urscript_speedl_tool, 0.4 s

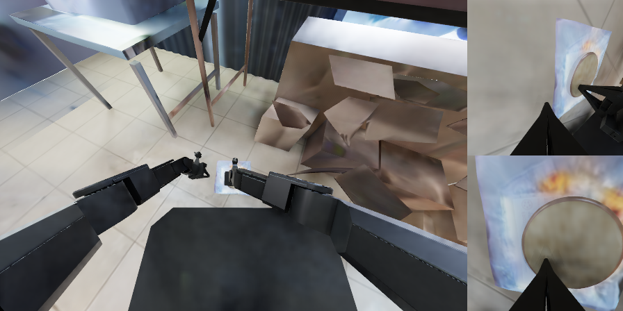R -12 736 257, -18 97 16, 98 18 1, 0. L -144 714 283, 57 82 -1, 82 -57 -1, 0. Base. Camera 30, 0 87 50, 100 0 0

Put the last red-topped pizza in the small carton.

speedl(in_tool([-0.007, -0.013, -0.001, -0.01, 0.01, -0.04]), a=5) # right
rq_move(255) # right
speedl(in_tool([0.000, 0.000, 0.000, 0.00, 0.00, 0.00]), a=5) # left
rq_move(255) # left
set_base([0.000, 0.000, 0.000])
